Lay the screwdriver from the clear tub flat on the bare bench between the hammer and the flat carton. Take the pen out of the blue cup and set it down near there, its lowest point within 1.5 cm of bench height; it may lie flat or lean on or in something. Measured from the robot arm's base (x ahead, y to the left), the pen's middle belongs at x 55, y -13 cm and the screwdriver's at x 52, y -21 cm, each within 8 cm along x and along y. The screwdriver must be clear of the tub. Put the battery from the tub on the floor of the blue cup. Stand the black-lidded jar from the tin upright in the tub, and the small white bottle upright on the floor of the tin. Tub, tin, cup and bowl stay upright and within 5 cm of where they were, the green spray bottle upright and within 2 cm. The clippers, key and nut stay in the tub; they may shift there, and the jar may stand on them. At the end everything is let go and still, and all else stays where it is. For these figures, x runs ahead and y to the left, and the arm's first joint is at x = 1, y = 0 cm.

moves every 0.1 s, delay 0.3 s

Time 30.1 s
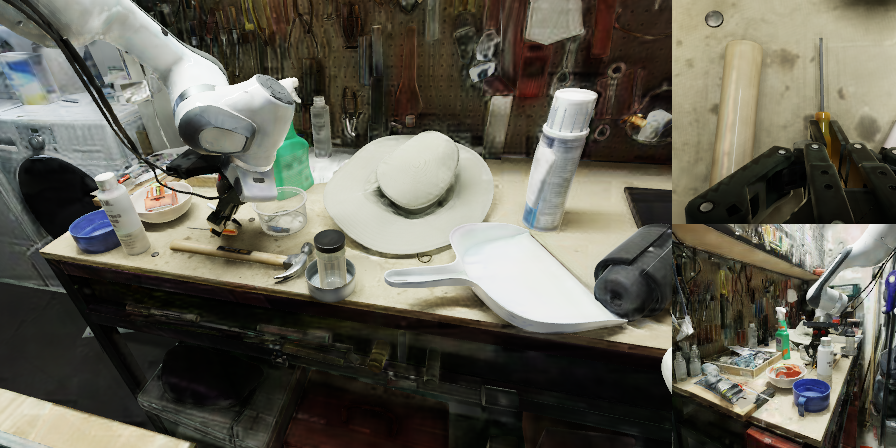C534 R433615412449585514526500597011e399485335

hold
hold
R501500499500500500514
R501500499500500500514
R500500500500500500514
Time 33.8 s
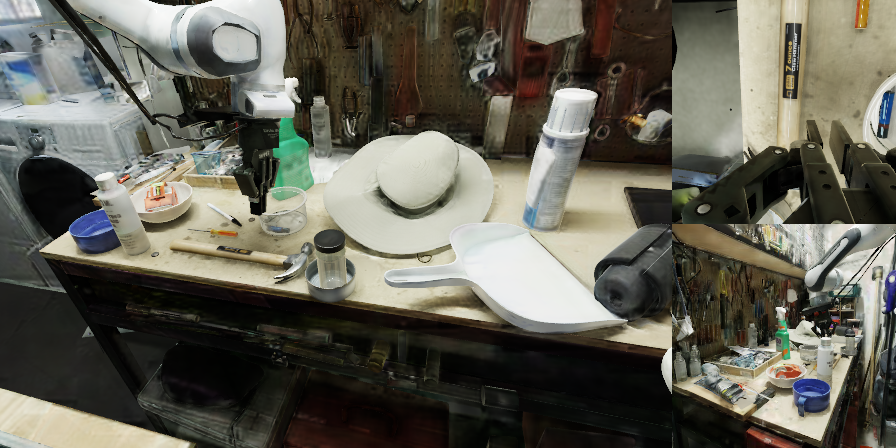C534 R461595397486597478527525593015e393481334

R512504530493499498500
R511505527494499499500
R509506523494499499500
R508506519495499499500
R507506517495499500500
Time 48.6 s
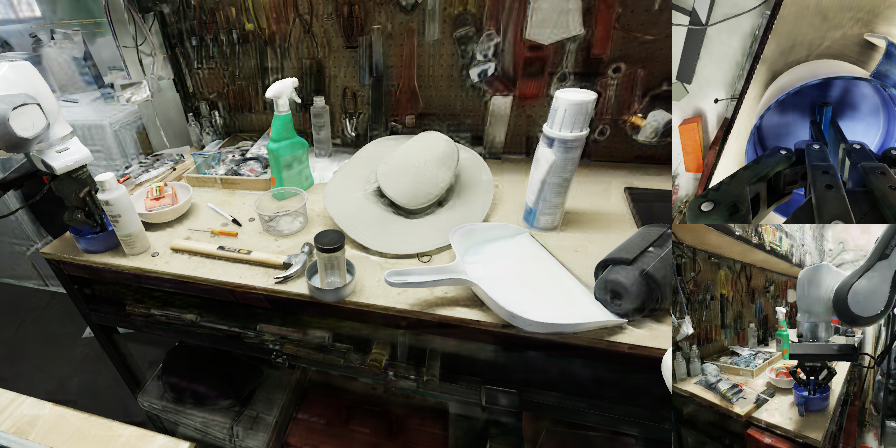C534 R372614412505600501488499599009e362470325

hold
R500500499499500500514
R500500499499500500513
R500500499499500500513
hold
hold
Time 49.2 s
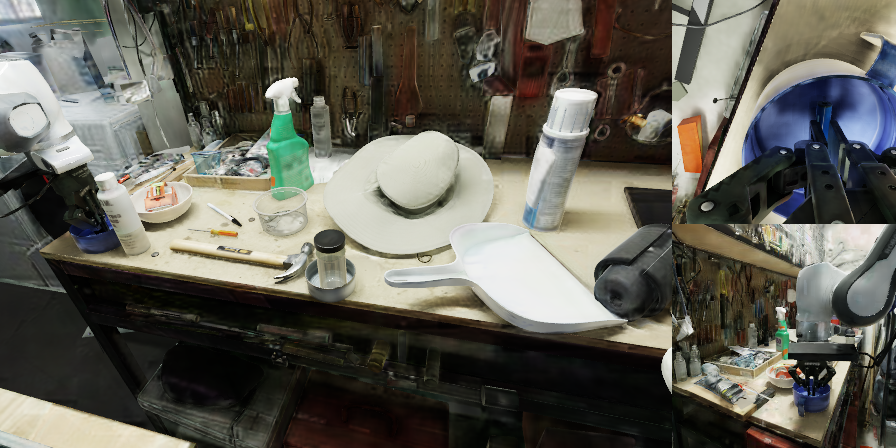C534 R372614413505600501488499599014e362470325

hold
hold
hold
hold
hold
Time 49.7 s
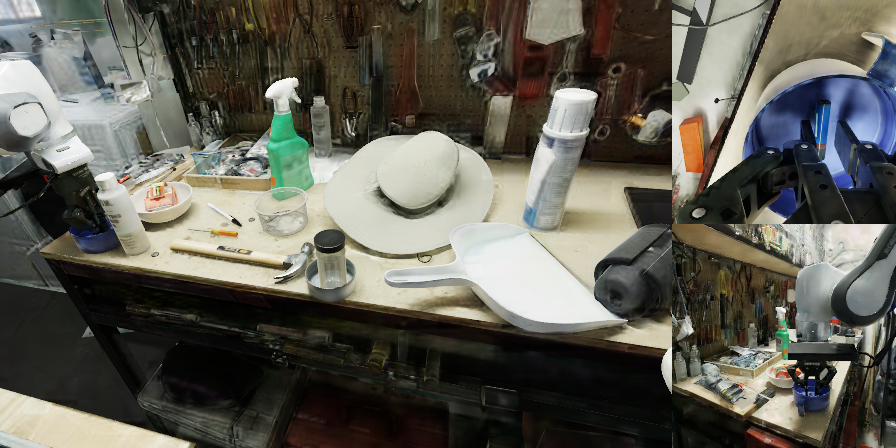C534 R372614413505600501488500599022e362470325

hold
R500487500
R500475500
R500454500
R499436499
R497423497502499501540
R495416496502498501540
R498416493502497501540
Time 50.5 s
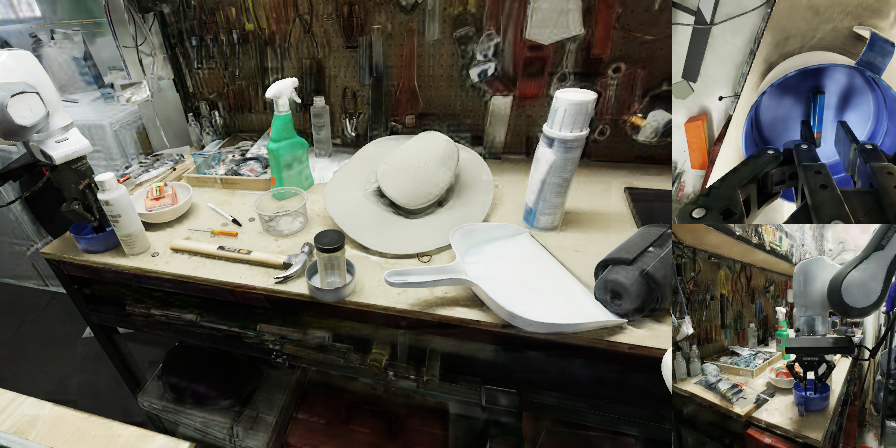C534 R372610413505600499489501599022e361470323

R502418491502496502540
R518429485502494502540
R532439481501491503534
R540461478501490504525
R543478478501489504516
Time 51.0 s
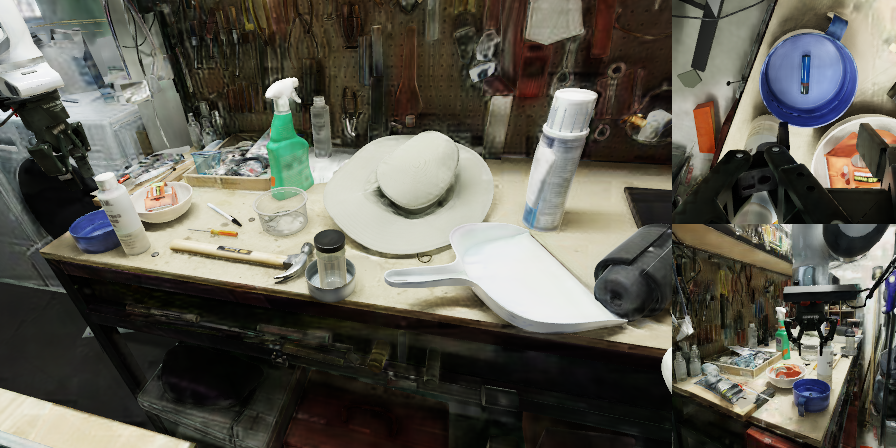C534 R374583414507600499490502599054e355468305

R543491479501489504507
R529498485501491503500
R529501485500491502500
R531502483500491501500
R538503481500490501500
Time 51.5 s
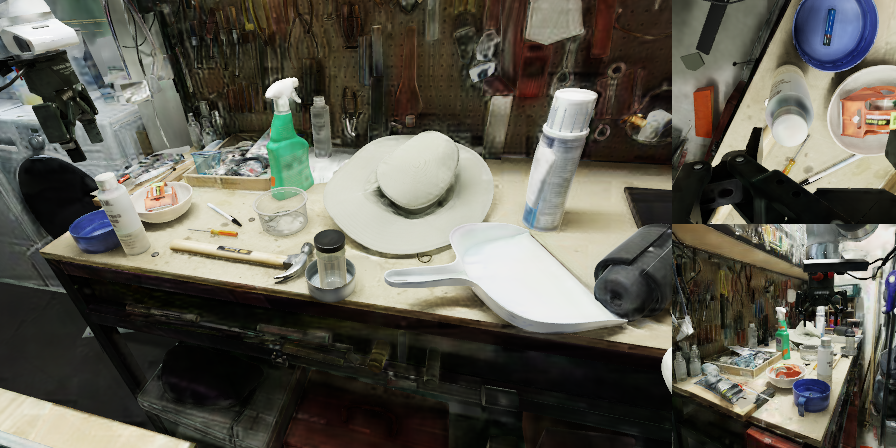C534 R390567407505600500481501598088e354469295

R530502484501492501500
R531503484501491501500
R533504483501490501500
R539505482501489501500
R530505486501491501500
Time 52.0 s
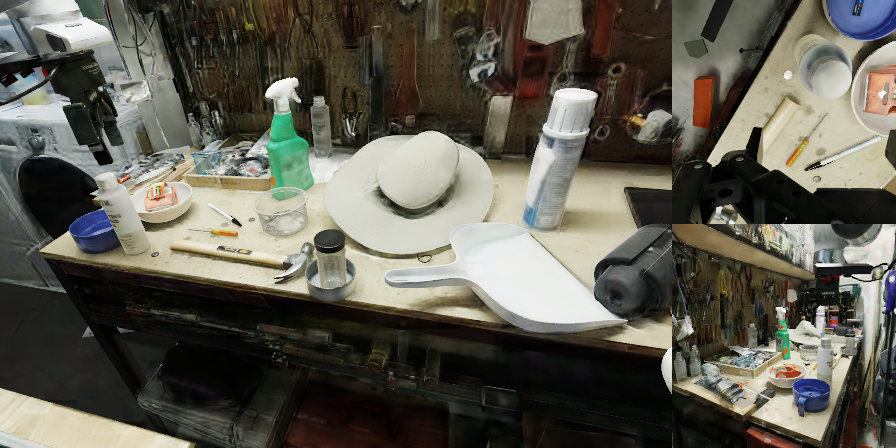C534 R402567402504600500474502597088e355468295

R532505487502491501500
R534505488502490501500
R541505487502489501500
R533504492502491500500
R536504494502491500500
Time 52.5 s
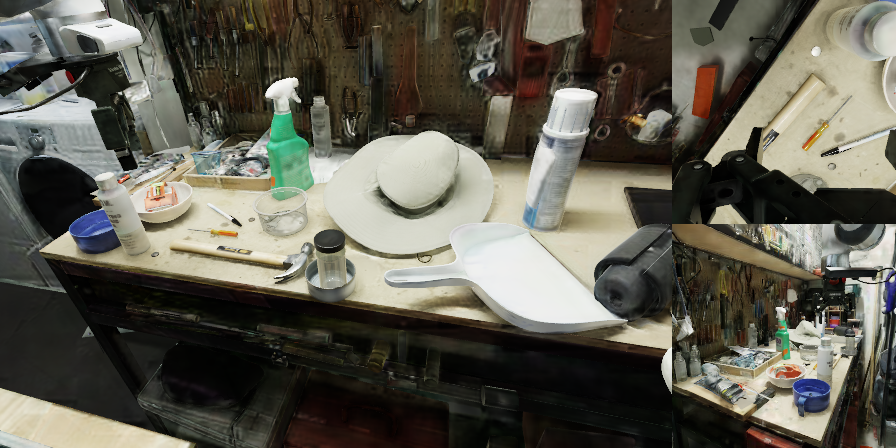C534 R415567396503600499466502594088e357468294

R538504494502491500500
R545504492502490500500
R537504495502491500500
R539504494502491500500
R540504494502490500500
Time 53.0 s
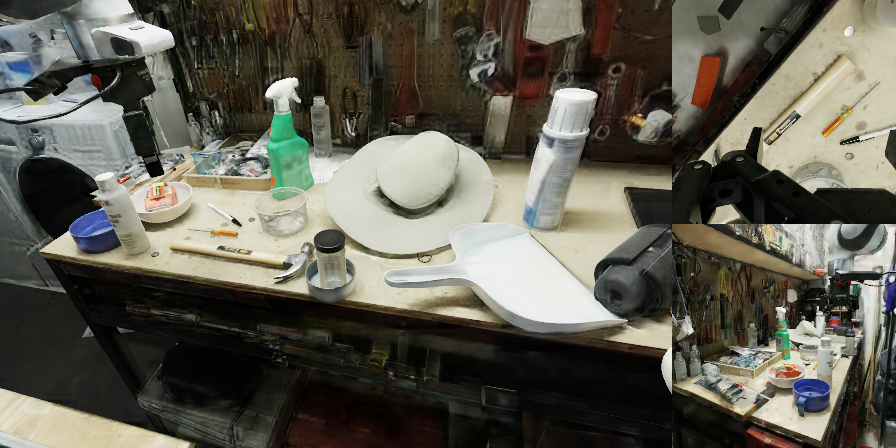C534 R427568390502600499458502591088e359468295

R546504492502489500500
R537504495502491499500
R539504495502491499500
R541505494502491499500
R547504492502490499500
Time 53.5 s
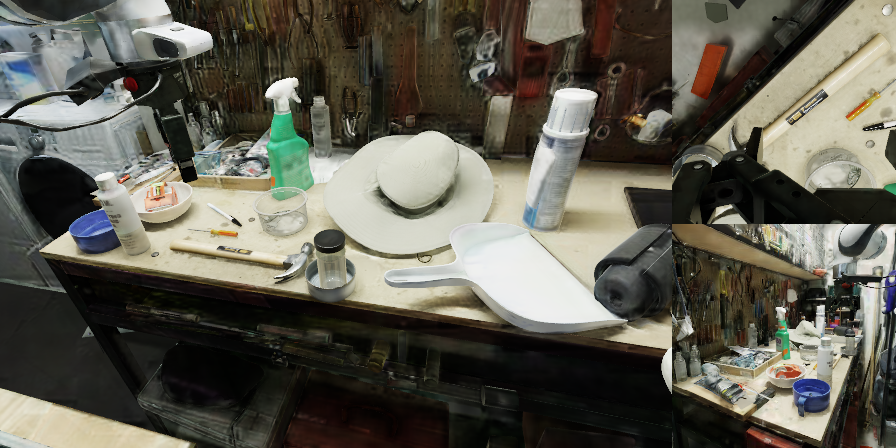C534 R441569384501600499451502587088e363468299

R538504494502492499500
R540504494502491500500
R541504495503490500500
R547504493503489500500
R537504496503492500500
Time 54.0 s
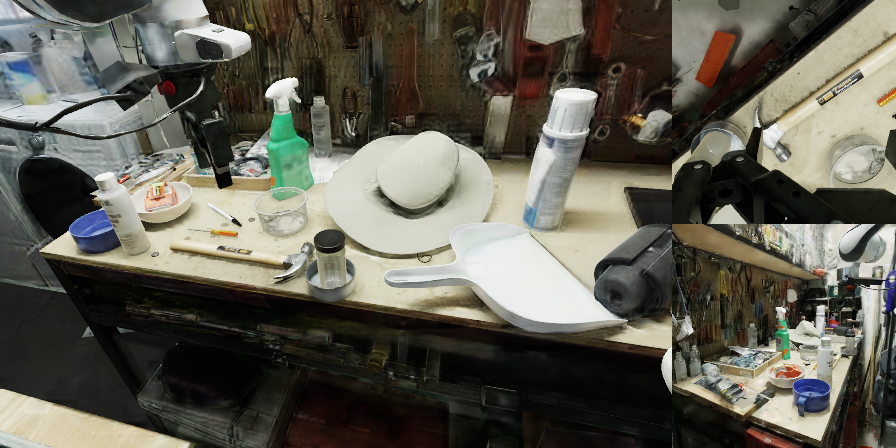C534 R453569380501600498445502583088e367468303

R539504496503492500500
R541504496503491500500
R547504494503490501500
R538504496503492501500
R540504495502492501500
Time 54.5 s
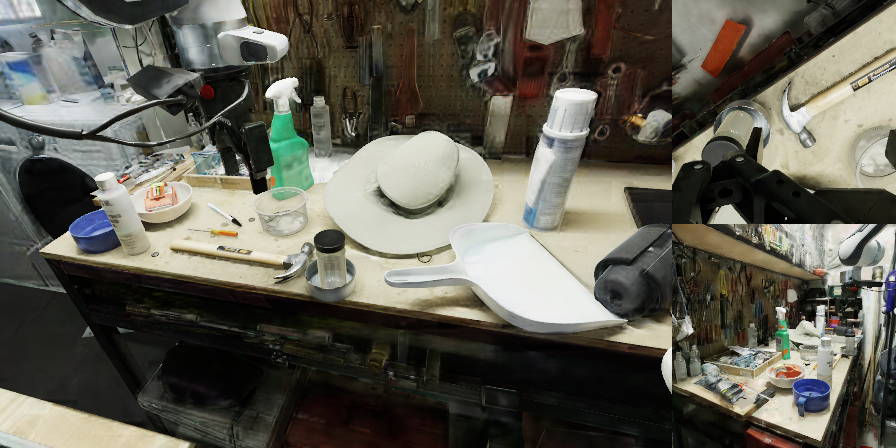C534 R467570374501600498437502578088e372469309

R541504494502491501500
R546503492502490501500
R536503494502492501500
R533509494501493501500
R528514497501494501500
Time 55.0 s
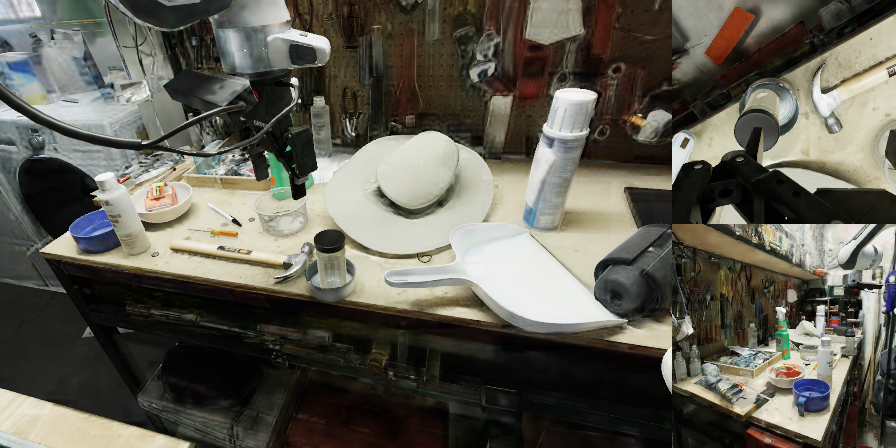C534 R479571371501600499431502573088e378471315

R525517498502494501500
R524517498502494500500
R521513499502495500500
R517511501503496499500
R513510503503497498500
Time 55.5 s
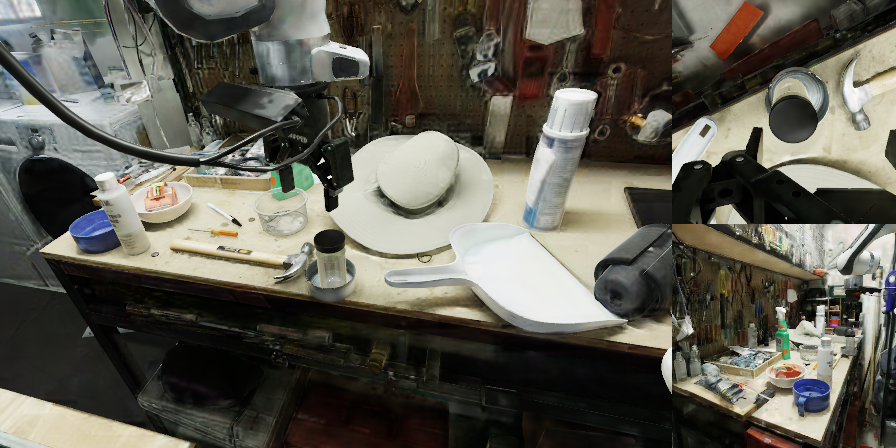C534 R489575367500600498427501568088e384474321

R511509504503498498500
R510509504503498498500
R510510504504498498500
R510510504504498498500
R510509503504498498500
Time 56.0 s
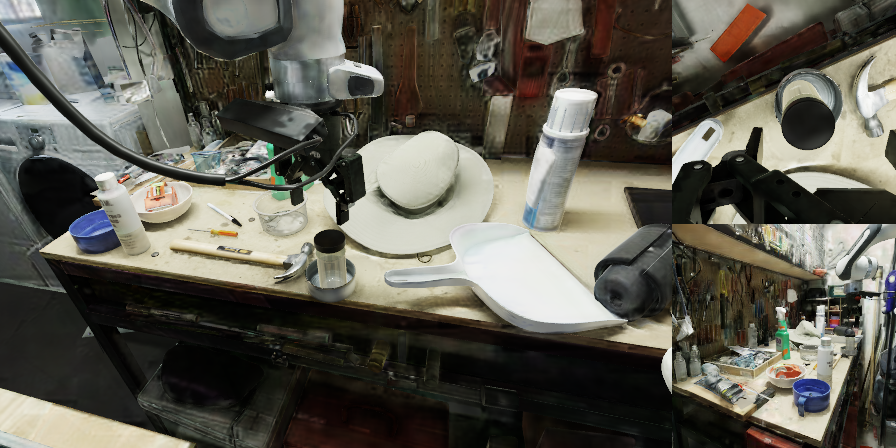C534 R493580365498600497425501566088e388476325

R509506503504498497500
R508503503504498497500
R507501504504498497500
R506500504504498498500
R506501503504498498500
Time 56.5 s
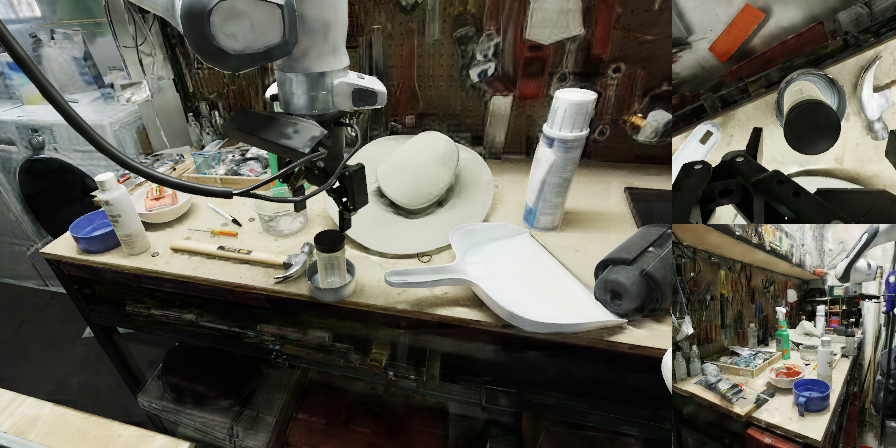C534 R493583365498600497425500566088e389477326

R505501502503498498500
R503501500
hold
R498502500
R498501500
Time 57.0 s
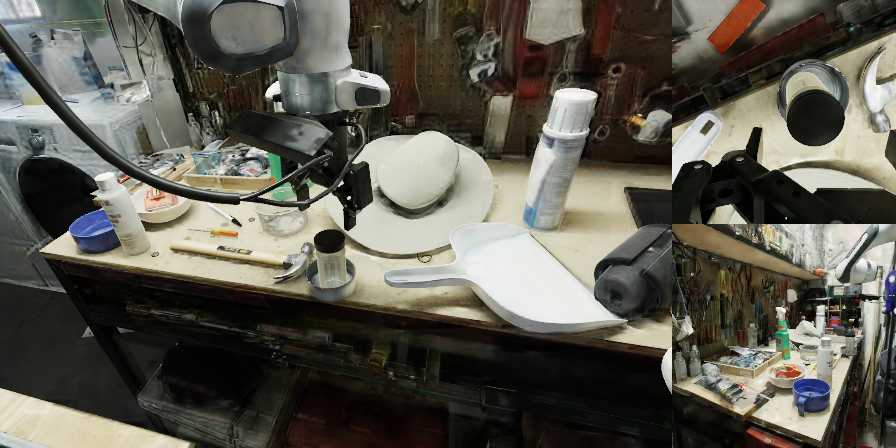C534 R495583366500600500424500565088e389477326

R498500500
R498499501
R498499501
R499499501
R499499501
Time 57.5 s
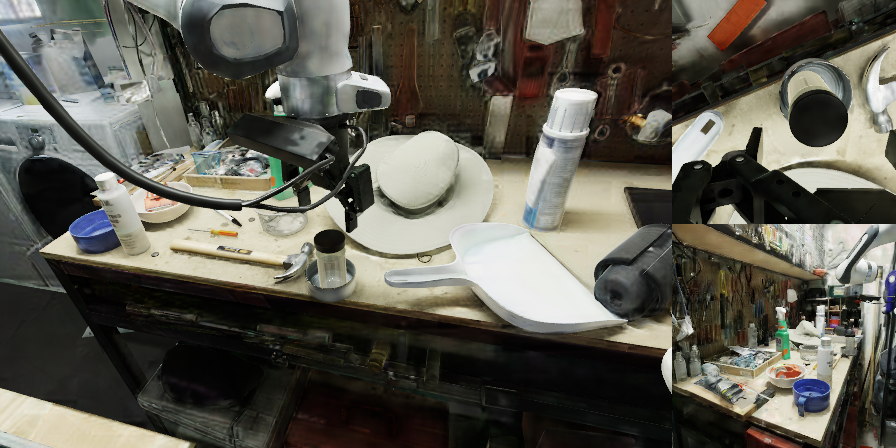C534 R495584366500600500423500564088e389477327

R499499501
R499499501
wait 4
R499508500
R499518500
R499528500
R500535500
R502534500
R503529501
R503524502
R503520502
R503512502
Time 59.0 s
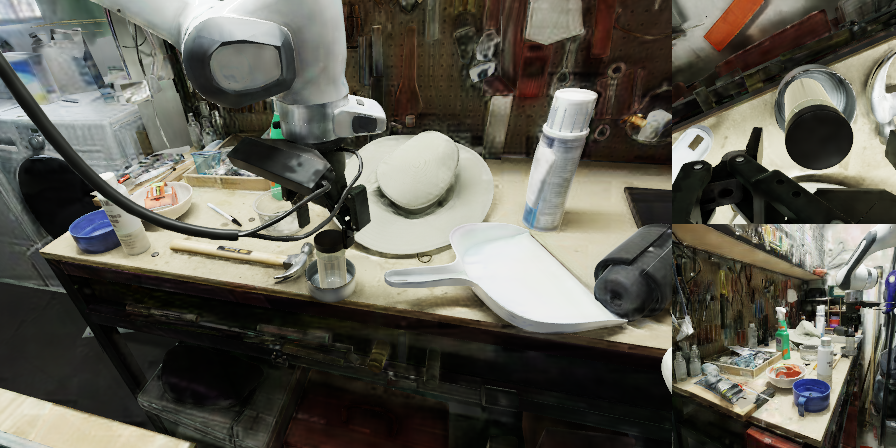C534 R494592366500600501424500565088e390478328

R503506502
R504503502499500500460
R504503502500500500460
R504503502500500500460
R503503502500500500460
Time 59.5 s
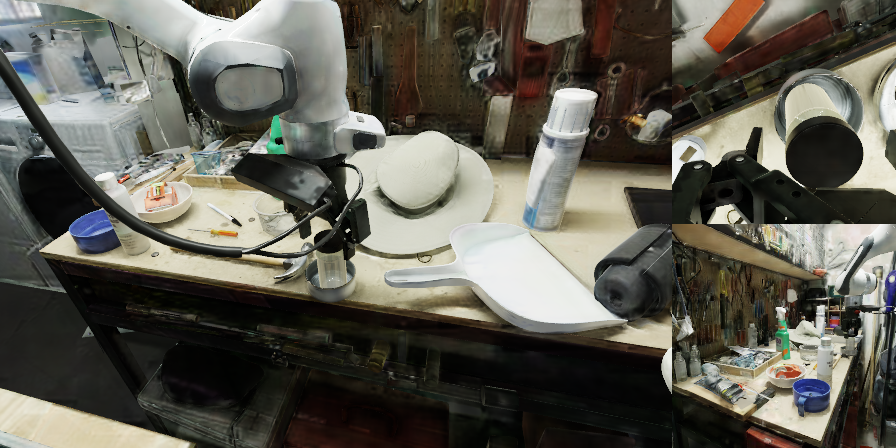C534 R494596366500600500424500565087e392479330

R503503502499499500460
R503503501499499500460
R503503501499499501460
R503503501499500501460
R503503500499500501460
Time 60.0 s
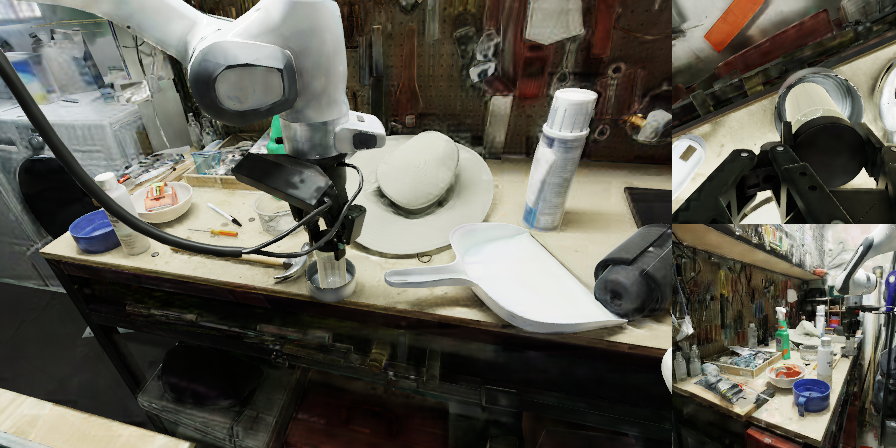C534 R494596366500600501424500565049e392479330

R502503500
R501503499
R500503498
R500503498
R499492498
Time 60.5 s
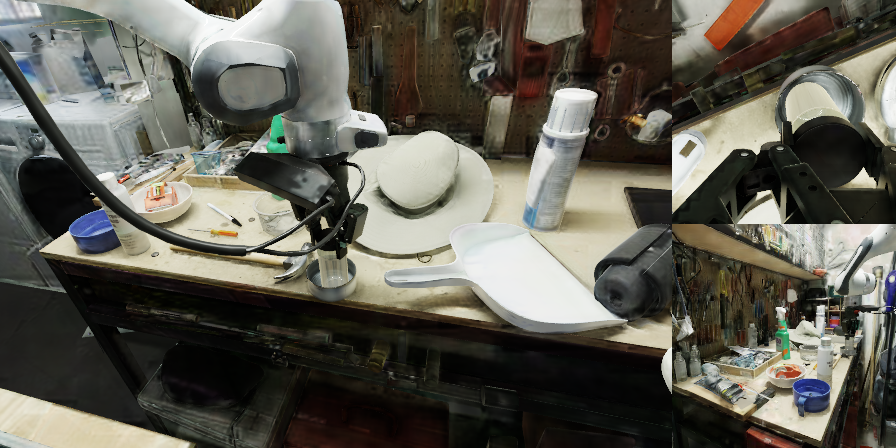C534 R495596367501600501424500565049e392479330

R499482498
R499466498
R499451498
R499445497
R497445495
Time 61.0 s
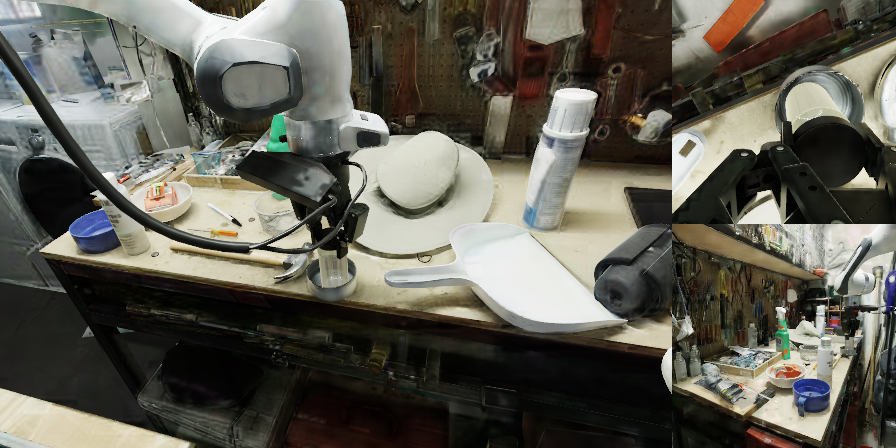C534 R495596367500600500424500565049e393480331

R495457494
R493470494
R493480494
R493486494
R494486494
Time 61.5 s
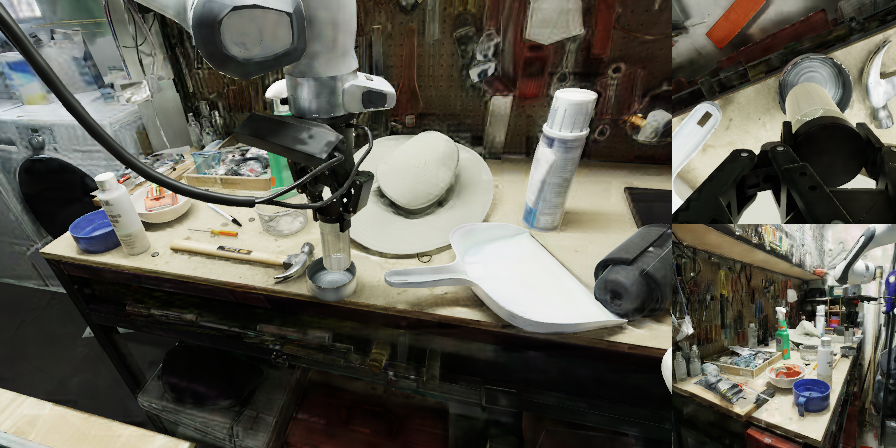C534 R497583368499600500422499563049e391478328

R494486495
R494487496
R494489498
R495494499
R496499500
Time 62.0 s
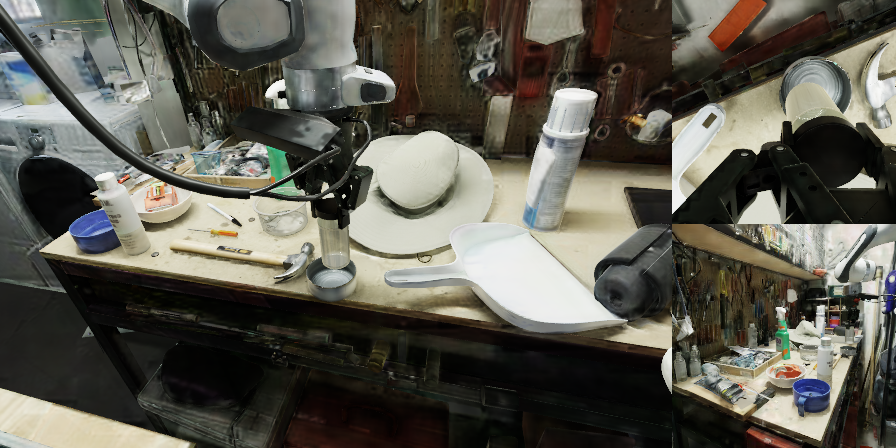C534 R496581367499600499423500564049e390477327

R497503500
R498505499
R499504499
R501502500
R502500501
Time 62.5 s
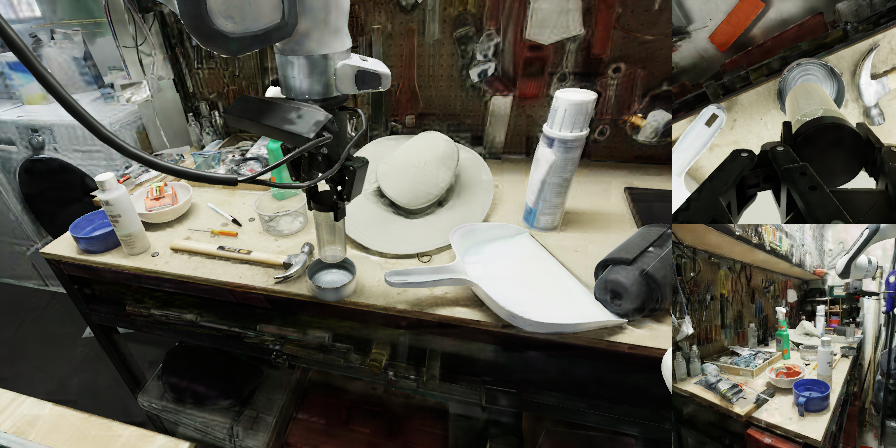C534 R495578367499600500424500565049e388476325

R503499501
R503499501
R503499501
R503500501
hold
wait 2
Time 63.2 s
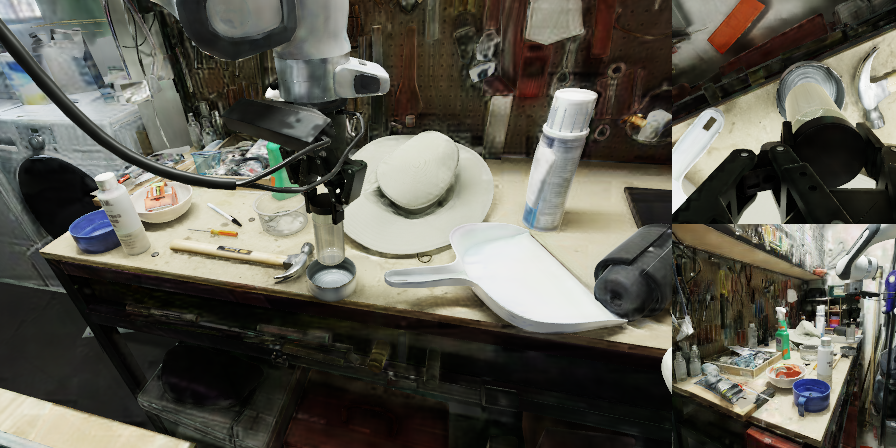C534 R495579366499600500424500565049e388476325

hold
R500488500
R500475500
R496457509
R490444517500499501490
R482452529
R478467537
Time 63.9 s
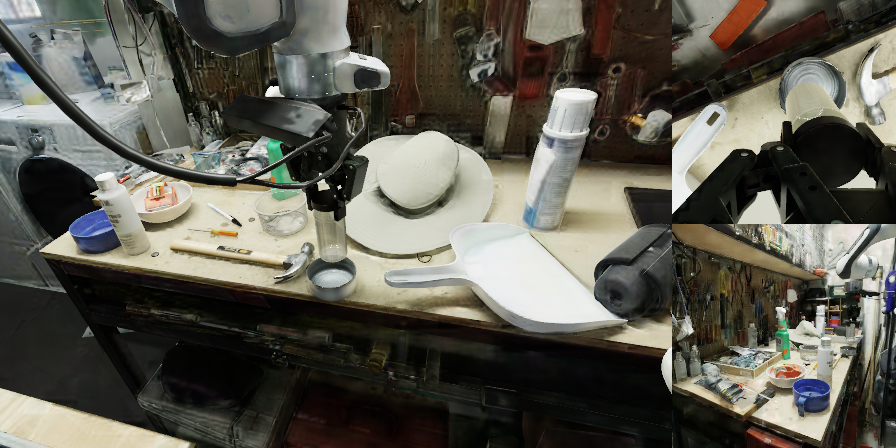C534 R496577367501600500424500565049e387476325

R475483541499499502490
R481495530
R482499530497500502490
R482499531497500502490
R480499537
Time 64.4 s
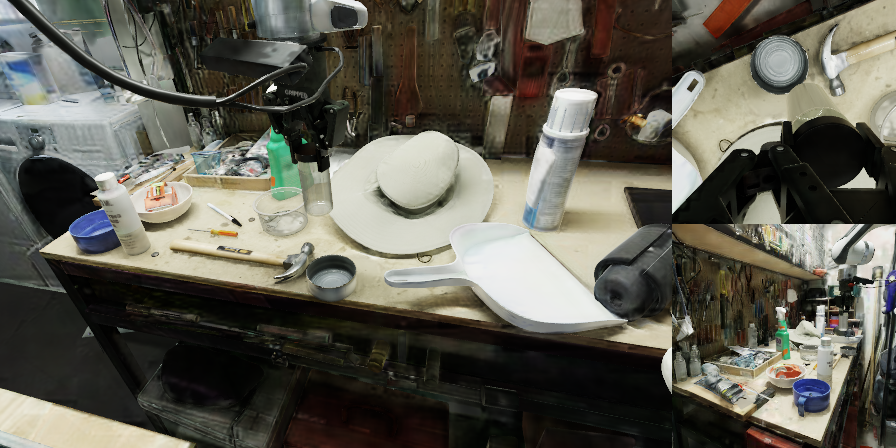C534 R490563378502600502422500563049e383474322

R484499530
R484499532
R485499533498500502490
R483499538497500502490
R488500531497500502490
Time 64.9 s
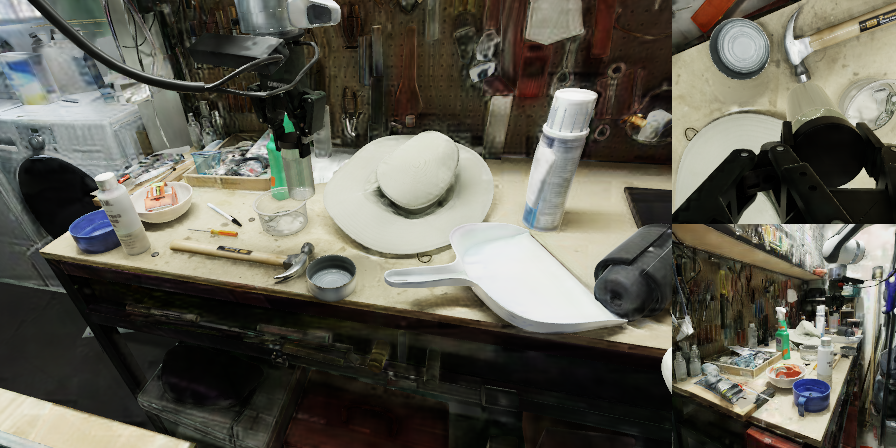C534 R483563389501600502422500562049e382474324

R487502533497500502490
R486503535497500502490
R483504540497500502490
R487503532497500502490
R490515529497500502490
